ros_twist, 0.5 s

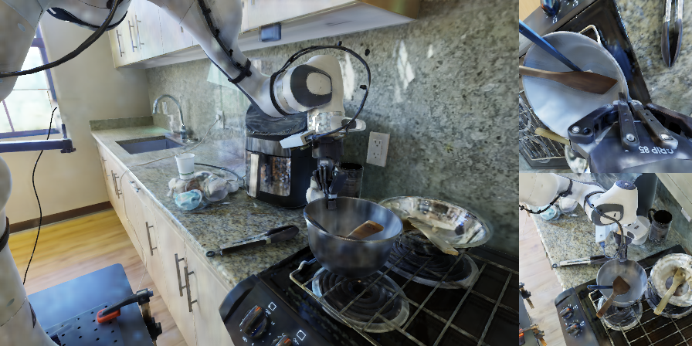R 624 -76 142, -13 -25 -96, 40 87 -28, 4. Camera 134 -414 420, 59 74 -33, 78 -62 -1

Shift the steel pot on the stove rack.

twist: {linear: {x: 0.000, y: -0.001, z: 0.000}, angular: {x: 0.00, y: 0.00, z: 0.00}}
gripper: {position: 0.000}
